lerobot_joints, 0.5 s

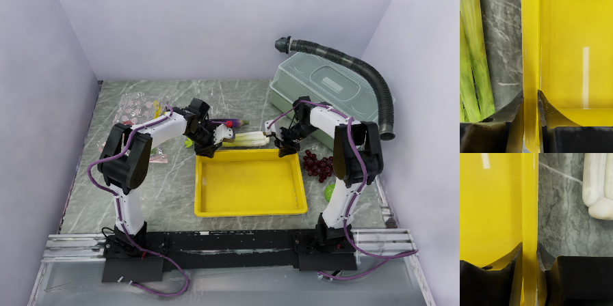R joints 8 107 71 -52 -34 -82, 323 -192 45, -5 56 -82, 100 2 -4, 14. L joints -28 110 75 -38 30 55, 320 63 50, -1 -56 -83, -100 -3 3, 14. Camera -206 22 942, 51 -2 -86, -2 -100 1
{"right_j1.pos": 8.2, "right_j2.pos": 107.0, "right_j3.pos": 71.3, "right_j4.pos": -52.4, "right_j5.pos": -34.2, "right_j6.pos": -82.1, "right_grip.pos": 16, "left_j1.pos": -28.3, "left_j2.pos": 109.6, "left_j3.pos": 75.5, "left_j4.pos": -38.5, "left_j5.pos": 29.8, "left_j6.pos": 54.7, "left_grip.pos": 15}

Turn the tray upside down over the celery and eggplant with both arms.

{"right_j1.pos": 9.0, "right_j2.pos": 98.7, "right_j3.pos": 71.5, "right_j4.pos": -53.5, "right_j5.pos": -33.8, "right_j6.pos": -81.7, "right_grip.pos": 0, "left_j1.pos": -29.2, "left_j2.pos": 101.9, "left_j3.pos": 74.1, "left_j4.pos": -39.3, "left_j5.pos": 25.9, "left_j6.pos": 55.8, "left_grip.pos": 0}
